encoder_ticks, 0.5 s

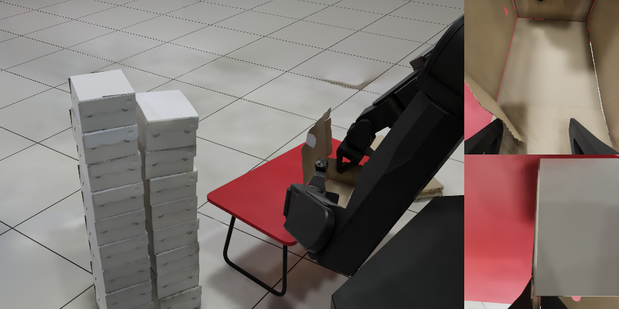R joints -50 34 97 -88 95 44 -27, 427 -168 44, 36 9 -93, -24 97 1, 1. L joints 22 -20 -51 69 18 -35 -13, 379 -3 32, 22 -77 -59, -96 -29 1, 53. Camera -272 1057 871, 58 -65 -49, -75 -66 -1
1477,2432,3156,1043,3124,2553,1738,1,2299,1821,1471,2829,2252,1648,1895,53

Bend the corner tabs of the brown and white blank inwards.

1477,2432,3156,1043,3124,2553,1738,0,2299,1821,1471,2829,2252,1648,1897,40
